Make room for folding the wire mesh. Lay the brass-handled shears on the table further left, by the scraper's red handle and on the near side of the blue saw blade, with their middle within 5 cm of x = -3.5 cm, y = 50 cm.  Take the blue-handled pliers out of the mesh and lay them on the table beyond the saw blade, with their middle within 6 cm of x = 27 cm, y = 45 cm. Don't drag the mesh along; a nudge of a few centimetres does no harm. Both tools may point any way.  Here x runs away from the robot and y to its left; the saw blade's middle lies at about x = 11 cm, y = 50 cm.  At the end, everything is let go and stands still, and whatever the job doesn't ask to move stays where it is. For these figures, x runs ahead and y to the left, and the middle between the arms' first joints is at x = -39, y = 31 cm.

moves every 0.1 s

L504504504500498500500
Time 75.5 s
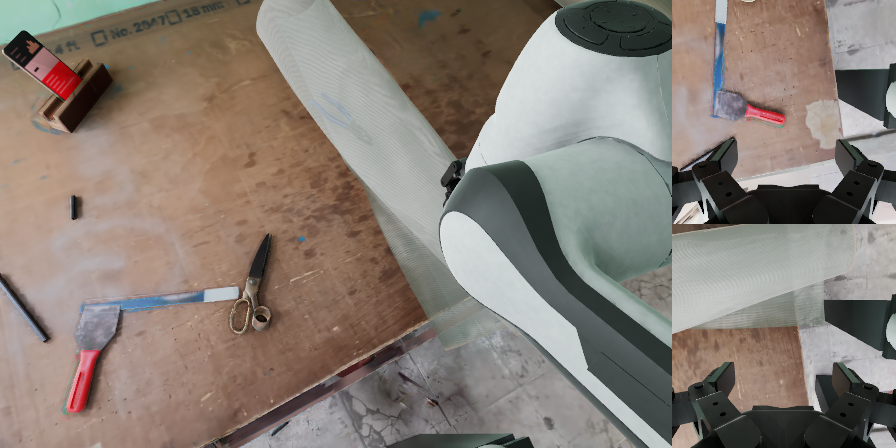C563 R546625307502600502533502406085e580543192 L403625261499600501527501404085e435543146

L507508507500496500500
L518519518500490500500
L528531528500484499500
L539546539499478499493
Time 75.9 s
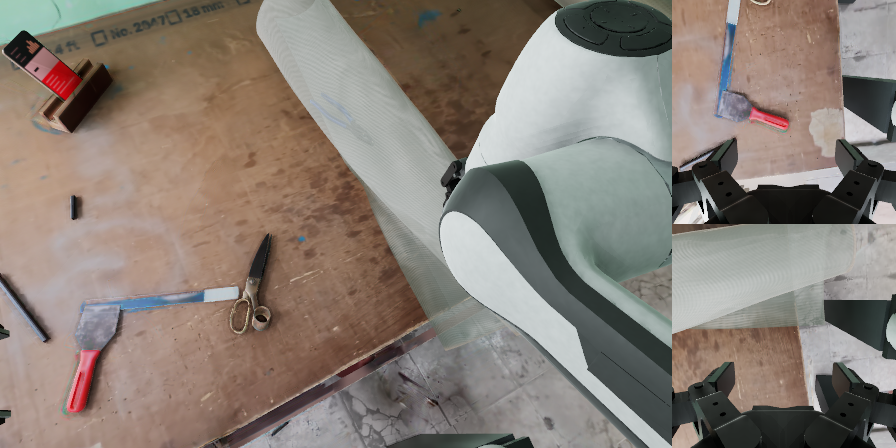C563 R546625307502600502533502406085e580543192 L407628266498600503536504407085e436541149

L545557545498475498493
L549563549497473498490
L550564551497472497500
L550562552497471496493
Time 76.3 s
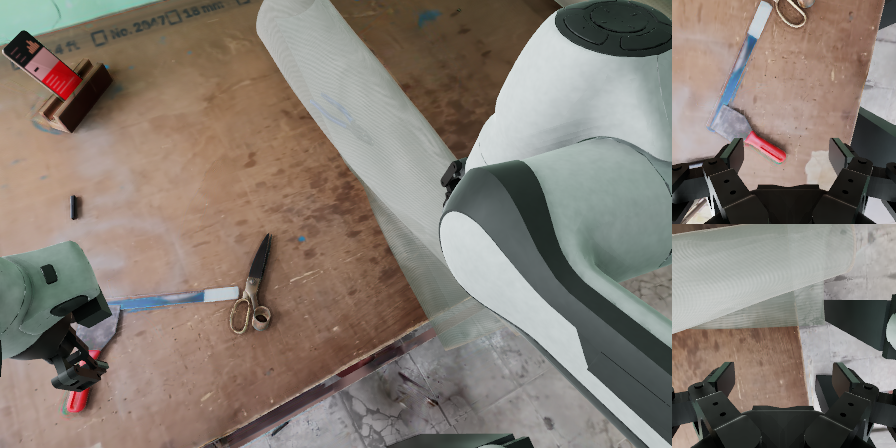C563 R546625307502600502533502406085e580543192 L421644278496600503560504420074e434536166

L549559554498471496500
L549557556498471496493
L547557556498471496500
L545558556498471497493
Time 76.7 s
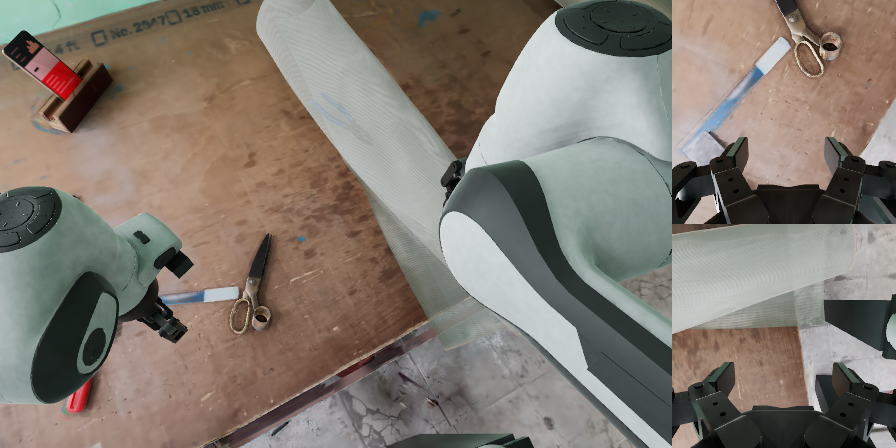C563 R546625307502600502533502406085e580543192 L437659292498600502581503441067e431535190

L544559557498471498500
L544560557498471498493
L546561558498472498500
L545558554498474498494
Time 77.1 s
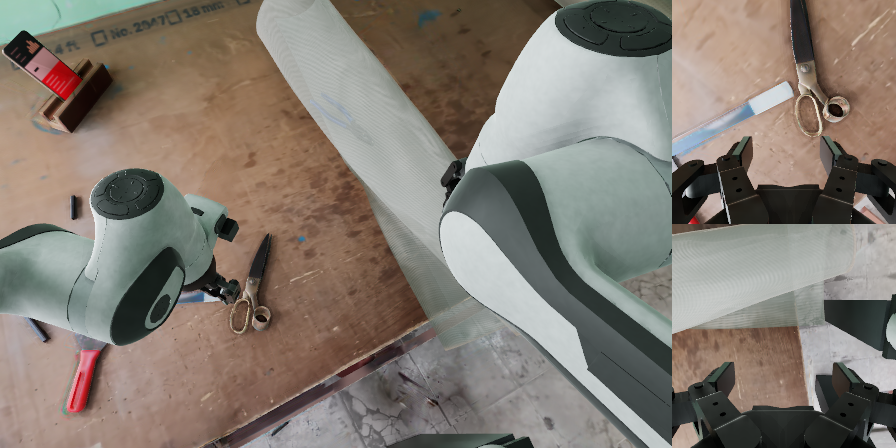C563 R546625307502600502533502406085e580543192 L450674306499600501595501467059e425541214

L543554549499476498500
L531543539499482499500
L521532530500487500500
L510519520500493501500
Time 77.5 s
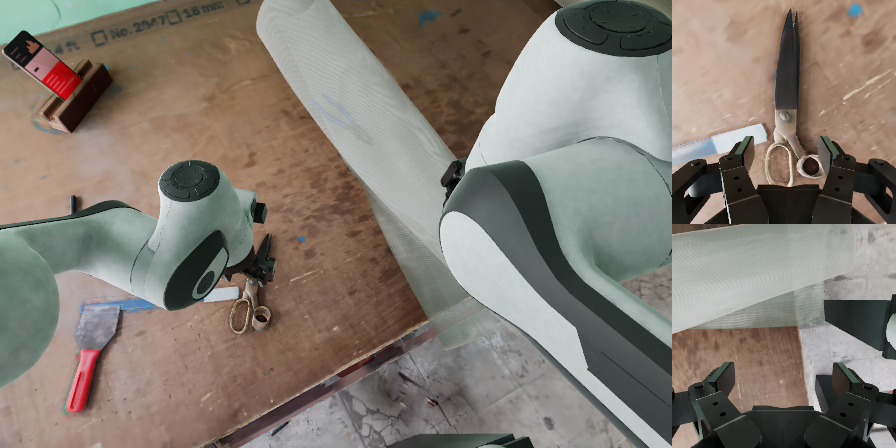C563 R546625307502600502533502406085e580543192 L460686316501600499599498485057e425550231

L502510513501496502500
L499505508
L498503505
L499504503
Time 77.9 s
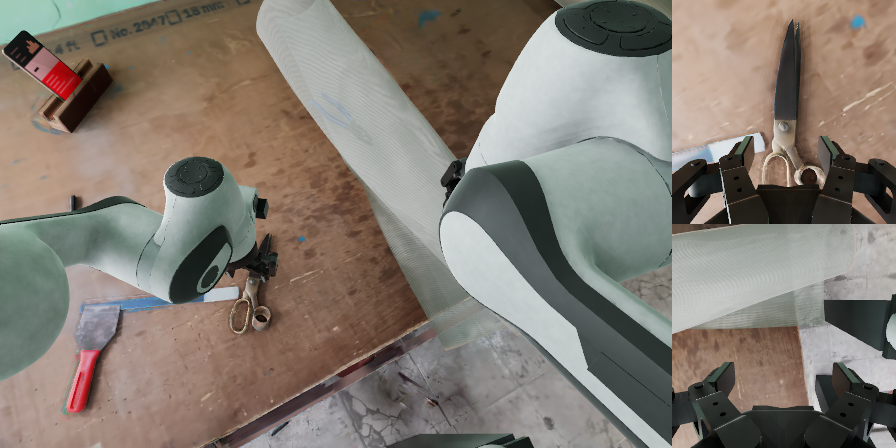C563 R546625307502600502533502406085e580543192 L460687318501600499599499487057e425552233

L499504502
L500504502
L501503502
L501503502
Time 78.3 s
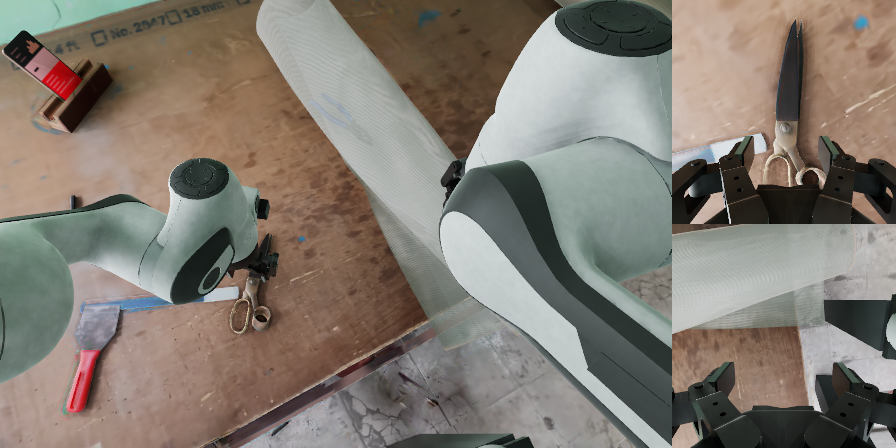C563 R546625307502600502533502406085e580543192 L460688318500600500599500488057e426552233

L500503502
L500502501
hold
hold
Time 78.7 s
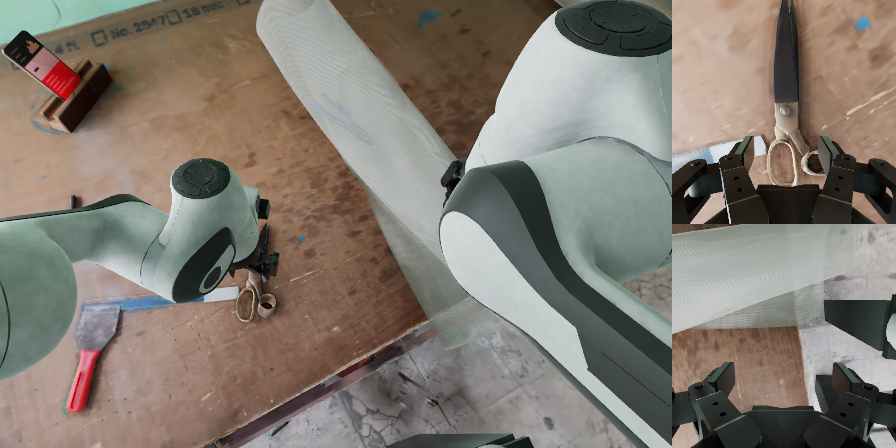C563 R546625307502600502533502406085e580543192 L460688318500600499599500488057e426553234

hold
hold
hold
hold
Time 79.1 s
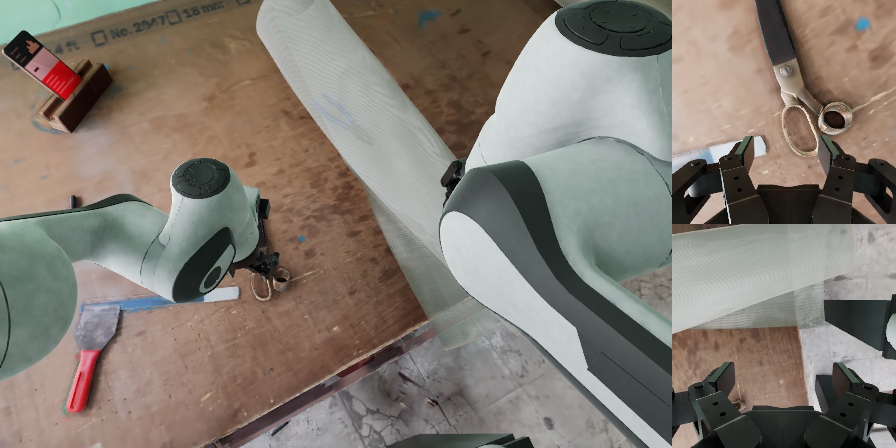C563 R546625307502600502533502406085e580543192 L460688319500600499599500488057e426553234

hold
hold
L501500506500496500500
L502500513500492500500
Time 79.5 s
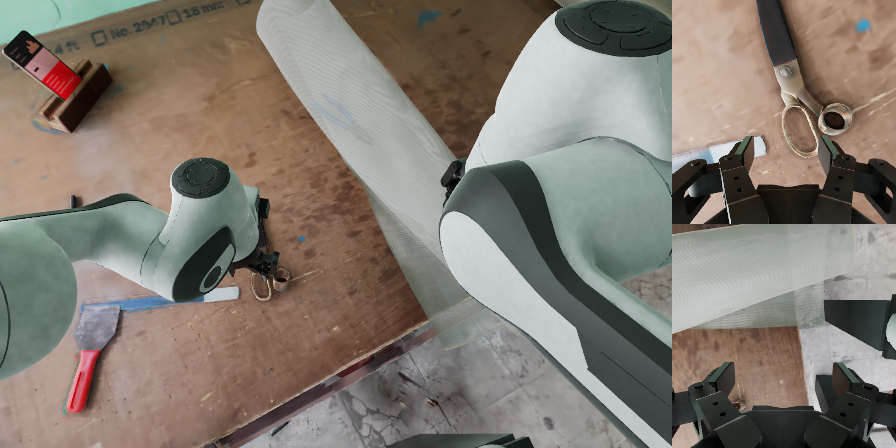C563 R546625307502600502533502406085e580543192 L460688319500600500599500490057e426553234

L504502531500481500500
L507506547499471500500
L508519545498473499495
L509532539498478499495
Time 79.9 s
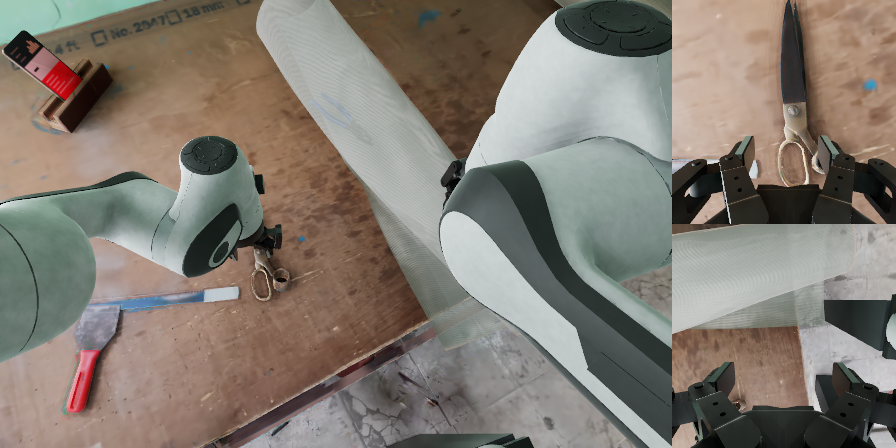C563 R546625307502600502533502406085e580543192 L461689330499600502599501514054e428558239

L507536523497486498492
L505534510497492498500
L503524504497496498493
L502514503499497498500
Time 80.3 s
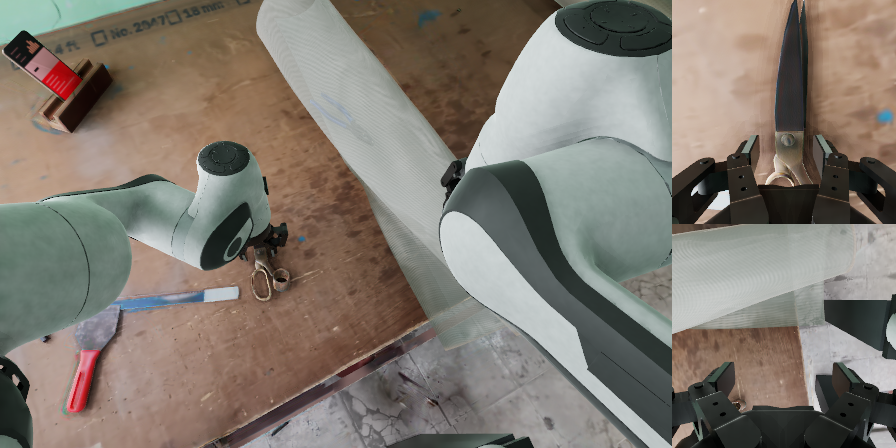C563 R546625307502600502533502406085e580543192 L462699334499600499598501521046e430566246

L502505504500498499492
L502500504500498499495
L503498503500499499460
L503499502500499499460
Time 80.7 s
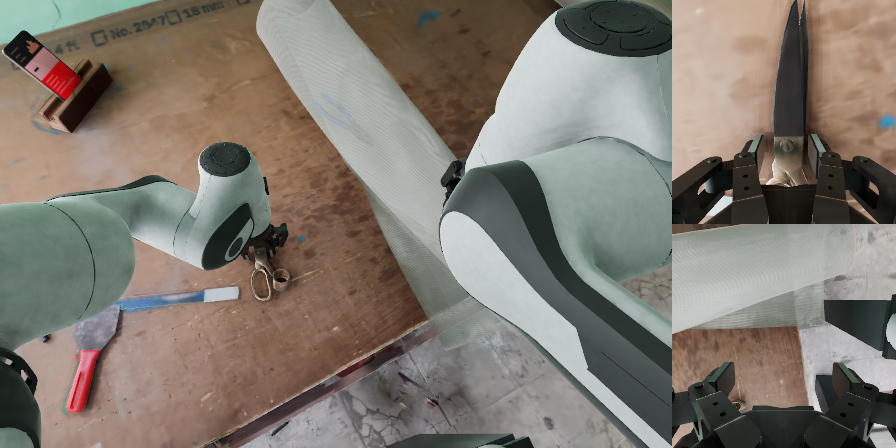C563 R546625307502600502533502406085e580543192 L462700334499600500598501522034e430566246

L502499501499499499460
L501500500499498499471
L501500500499498499471
L501500499499499498471
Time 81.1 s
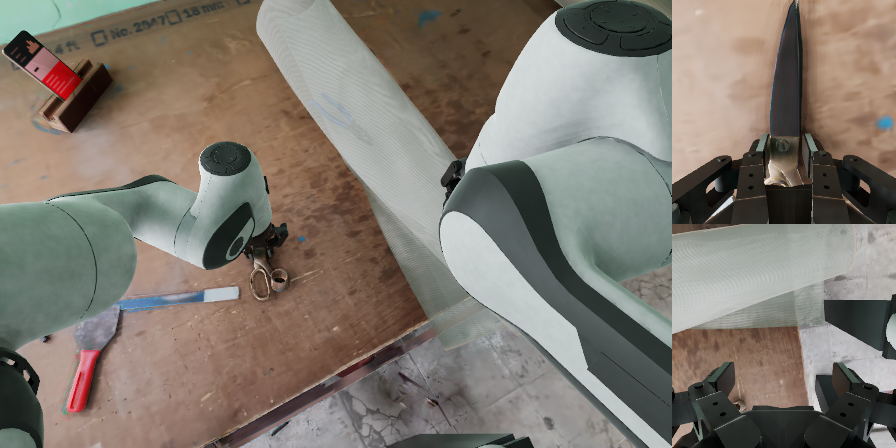C563 R546625307502600502533502406085e580543192 L463700335499600500597501522029e430567246

L501494499
L501489499
L501475499
L501461499
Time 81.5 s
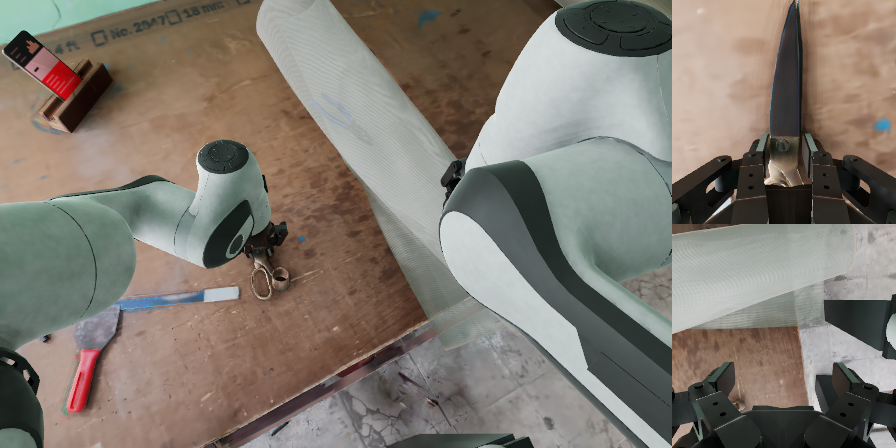C563 R546625307502600502533502406085e580543192 L463699335500600500597500525029e431566246

L500457498
L500457496
L500467494
L499477492499503500490
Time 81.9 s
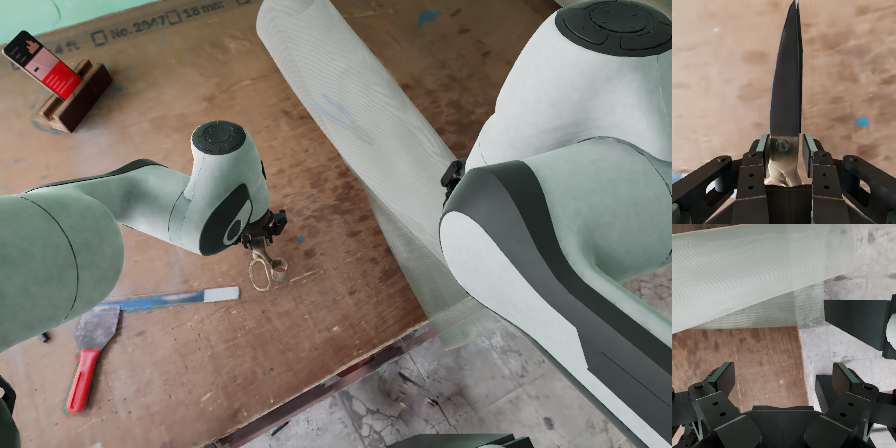C563 R546625307502600502533502406085e580543192 L463690337500600500597500525029e431563243

L499486491499503500490
L499490491499503500490
L500491491499503499490
L500491491499503499490
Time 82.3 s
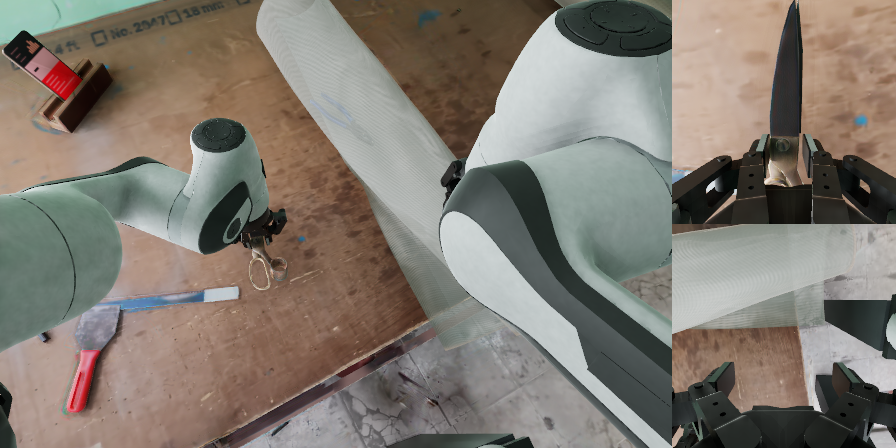C563 R546625307502600502533502406085e580543192 L463690336500600500597500525029e431562243

L499491492
L498491493
L497493495
L497496497
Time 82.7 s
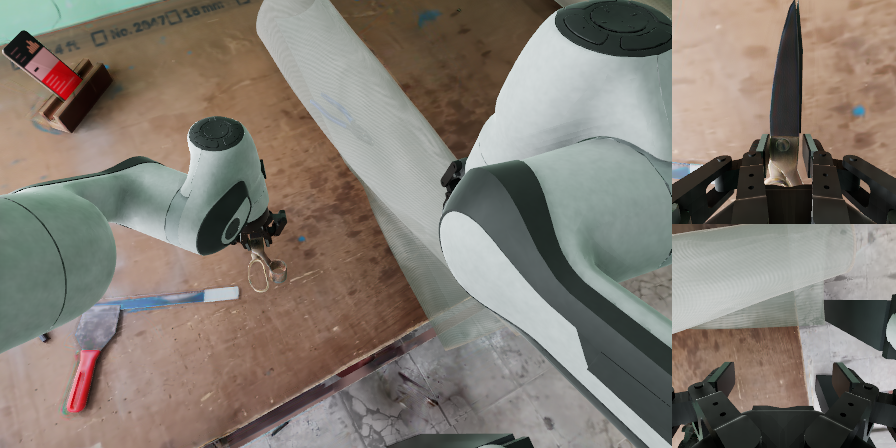C563 R546625307502600502533502406085e580543192 L463687335500600499597500523029e430560241

L498499498
hold
L501503501
L502502502
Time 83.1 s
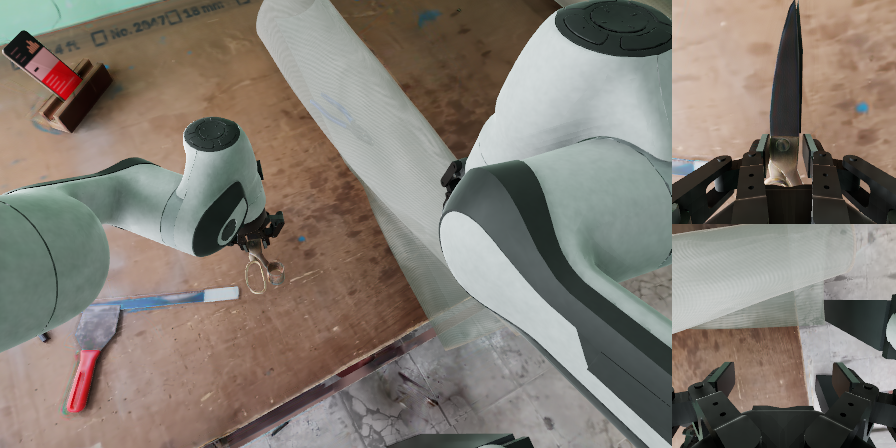C563 R546625307502600502533502406085e580543192 L462687334500600499597500523029e430559240

L502502503
L502502503
L501502503
L501502503
L501502503
L501502503
L497501497501502500490
L493501491500504500490
L481500473500510500490
L470498456500516500490
L458494437501521500490
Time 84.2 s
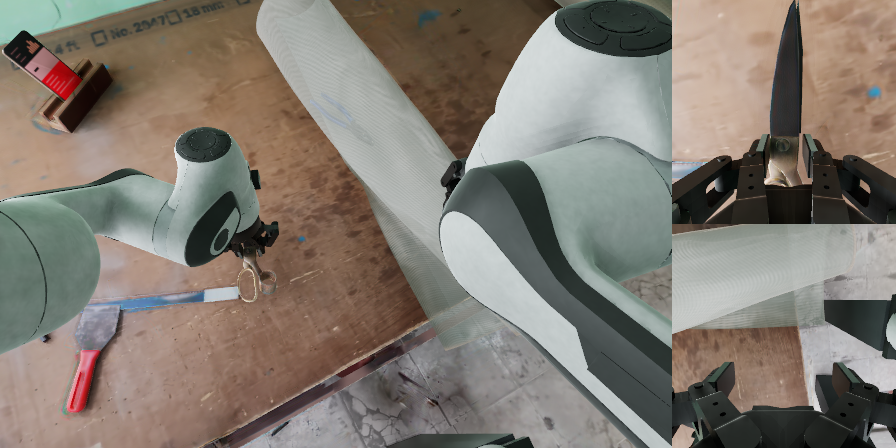C563 R546625307502600502533502406085e580543192 L459689329501600498599499511029e428557238

L449489423501524501490
L446485414501526501490
L445484410501527501490
L447484410502527501490
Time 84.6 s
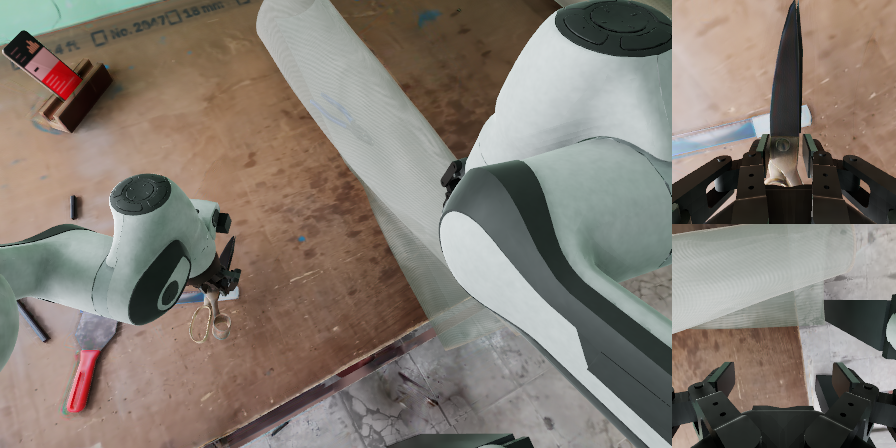C563 R546625307502600502533502406085e580543192 L443688308502600497599498484029e422547226

L448485411502527502490
L449488414502529502490
L451491416502531502490
R496502505502502500500 L461507434502523502490
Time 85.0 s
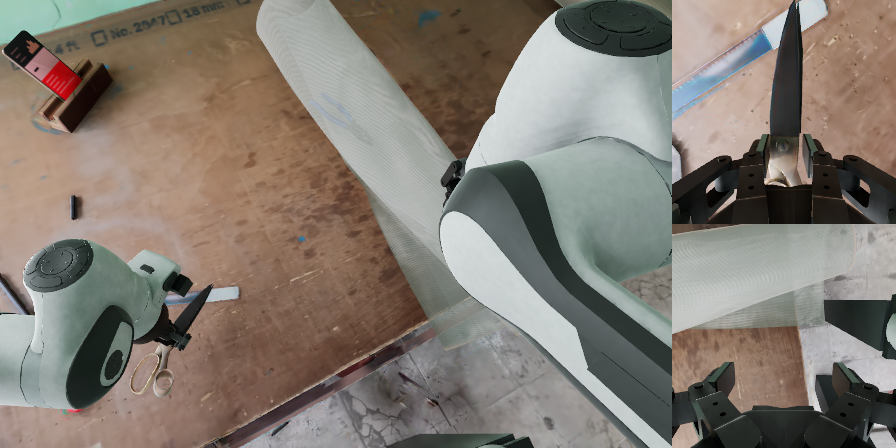C563 R546625307502600503533502406085e580542192 L428687285502600497589497455029e421539211

R493504509503504499500 L471522450503514503490
R482511522508509498500 L485529471502506502490
R472518534512514496500 L494531486501504501490
R462528548516519495492 L499527496
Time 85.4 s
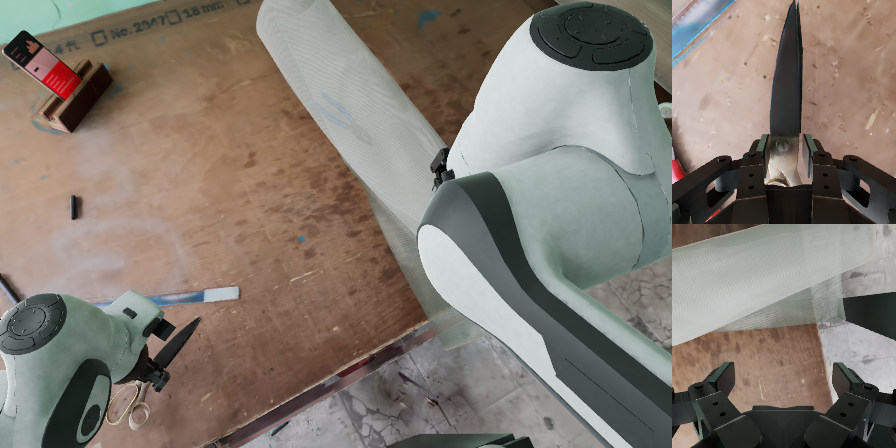C563 R540626313503599513524512404085e577541195 L421694274500600499585499448029e420539209

R457536557519523493492 L502524502
R455540563520525492489 L503518504
R453541566520526493495 L504511505
R453537566519525494492 L504506506501499501523
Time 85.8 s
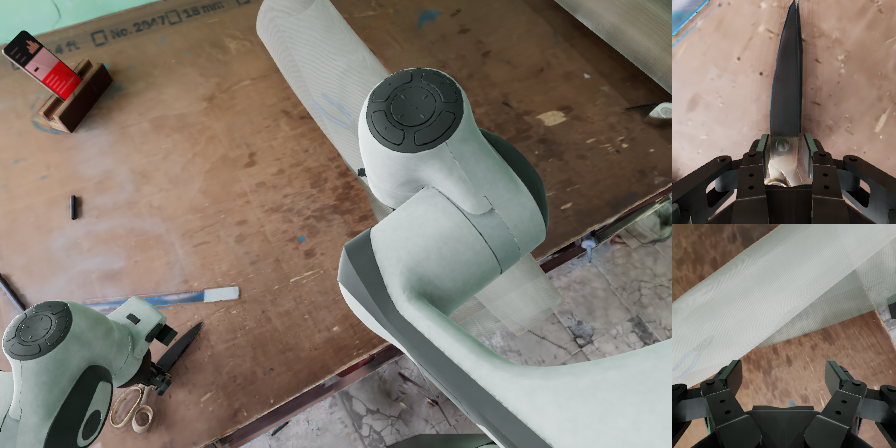C563 R527635330518592535501535406073e565536209 L421698274501600498585498447029e418541214

R464527552513518498495 L504503506501499501523
R465524550512517499500 L503503505501499502523
R475516541509513500500 L503503503500500502515
R472518543512516498495 L503504502
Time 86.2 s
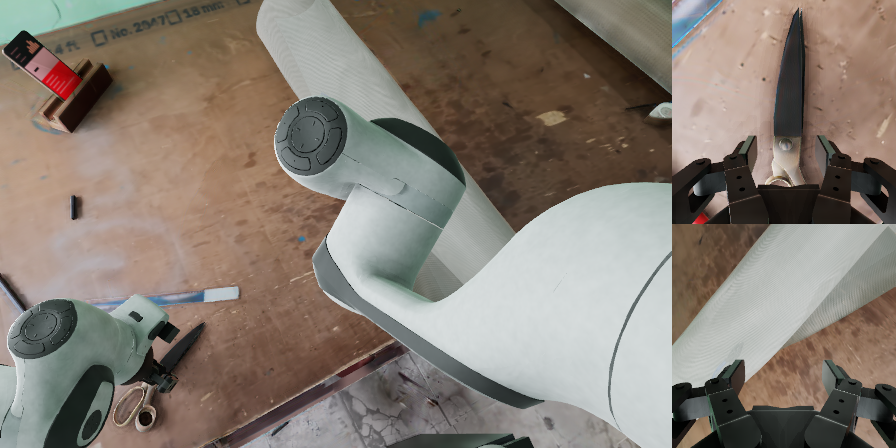C563 R517642343528586544487549414068e558535228 L422698275500600499585500448052e418541215

R476516536511514498495 L503504500
R466523545516520497495 L501504499
R459530554518523498500 L499496499
R453537563520525498500 L499488500
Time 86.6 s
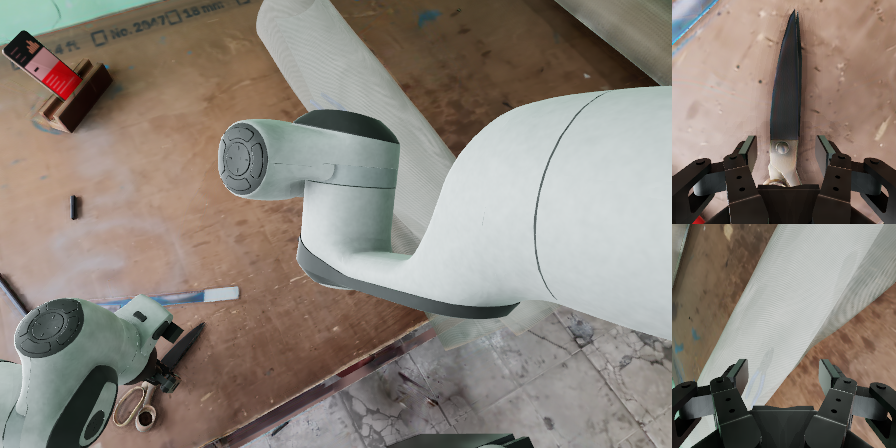C563 R511644354542573554475566429063e556539248 L422698275499600499585500448052e418541214

R448547567517523499500 L498466499500499499507
R449553568514521500500 L497446497500499499507
R465545551508515499500 L495449495500501501506
R470538553512515497500e391553495 L480437482501508502509
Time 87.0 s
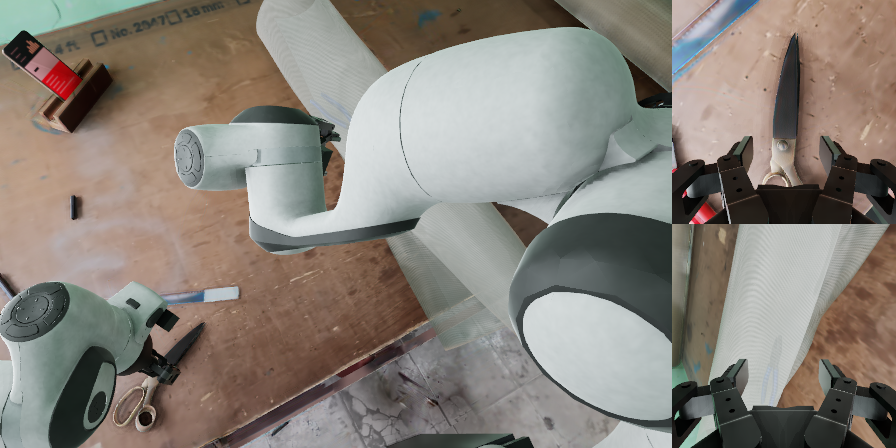C563 R500660369552568552464573442063e546553272 L423689278501600499586498449059e422538206

R467529556518518496500e374568475 L469431469501513502509
R461525559522520496500e370587469 L457429454500519501516
R455528566526521495500e373611476 L448428444501521501509
R454525566526518494500e388615482 L450433442502521501515
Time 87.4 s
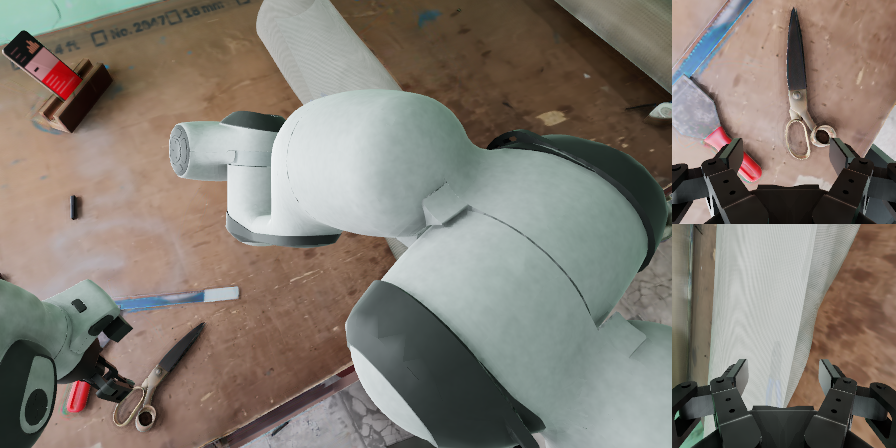C563 R499668376562564546455576453063e525564270 L411671271499600497576498435076e429534184

R451521563525513493500e407615489 L456439443503520500507
R453513550521505493500e431596490 L470455453503516499509
R462510533514500494500 L481468462502513500500
R482508517506499495500 L491483473501509500500
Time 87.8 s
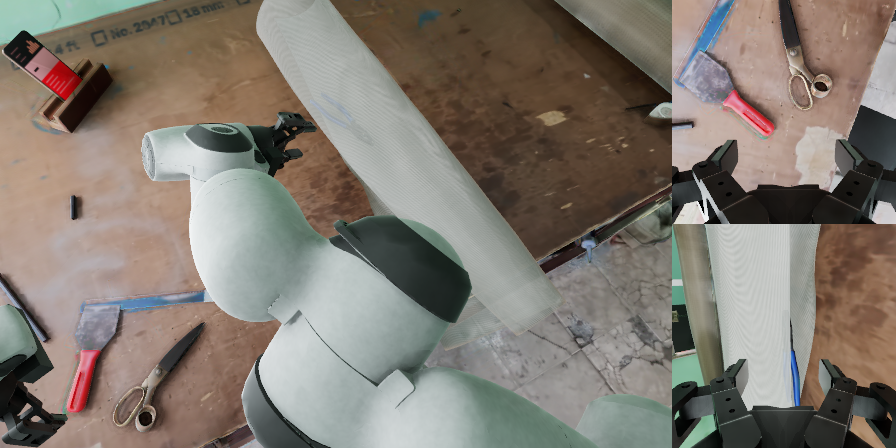C563 R487673388568551552457586472063e505586267 L400657261500600500566500425085e435536164

R498502511502501498500 L497494480500506501500
R505496508 L500499484499505500500
R505495505 L500501486499504500500
R503498502 L500500486499504500500
